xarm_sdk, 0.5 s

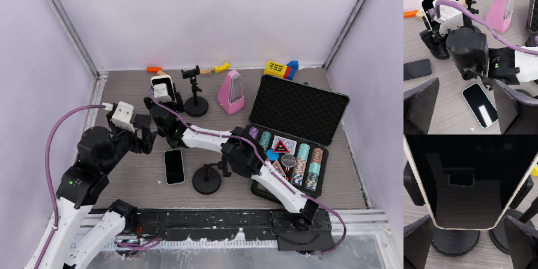R 463 176 144, 99 8 -10, 9 -99 11, 86. L 218 206 323, 88 -40 -27, -41 -91 1, 69. Camera -175 18 965, 50 2 -87, -1 -100 -3
right.set_servo_cartesian([463.0, 176.3, 144.3, 132.7, -81.6, 52.3])
right.set_gripper_position(845)
left.set_servo_cartesian([218.4, 206.3, 323.3, 178.7, -74.4, -23.1])
left.set_gripper_position(679)

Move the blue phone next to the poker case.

right.set_servo_cartesian([463.0, 180.3, 150.9, 145.3, -84.6, 40.2])
right.set_gripper_position(850)
left.set_servo_cartesian([218.5, 206.3, 323.2, 178.8, -74.2, -23.0])
left.set_gripper_position(686)
